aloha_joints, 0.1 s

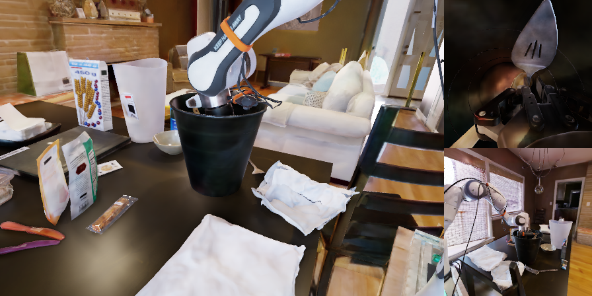R joints 2 27 -11 -108 -8 123 -51, 562 -118 116, -24 -17 -96, -73 68 7, 20. Camera 156 492 471, 53 -74 -41, -80 -60 4
[0.042, 0.469, -0.194, -1.893, -0.133, 2.143, -0.890, 0.22]

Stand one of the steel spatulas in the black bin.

[0.055, 0.459, -0.208, -1.889, -0.170, 2.180, -0.873, 0.35]
